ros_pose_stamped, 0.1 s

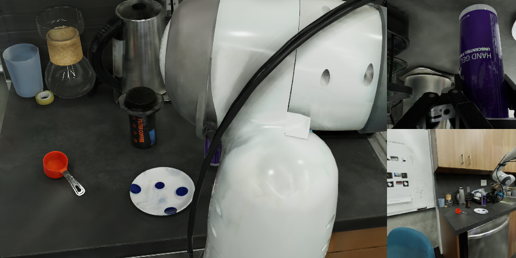R 518 -43 119, 57 48 -67, -66 75 -2, 46. Camera -303 104 831, 75 -9 -65, -12 -99 0
pose: {position: {x: 0.5182, y: -0.0431, z: 0.1192}, orientation: {x: -0.323, y: 0.856, z: 0.135, w: 0.381}}
gripper: {position: 0.0464}

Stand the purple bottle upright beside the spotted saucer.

pose: {position: {x: 0.4930, y: -0.0330, z: 0.1258}, orientation: {x: -0.447, y: 0.798, z: 0.198, w: 0.353}}
gripper: {position: 0.0066}
